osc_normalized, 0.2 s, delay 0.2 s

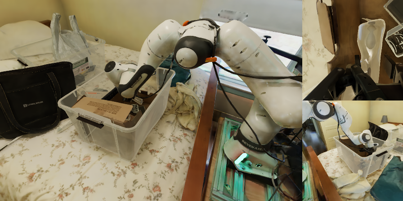R 674 -159 55, -8 -49 -87, -1 87 -49, 41. Camera 211 571 716, 32 -72 -62, -89 -45 5

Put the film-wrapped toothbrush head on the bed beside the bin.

[-0.002, -0.003, -0.001, -0.004, 0.005, -0.006, 1.00]
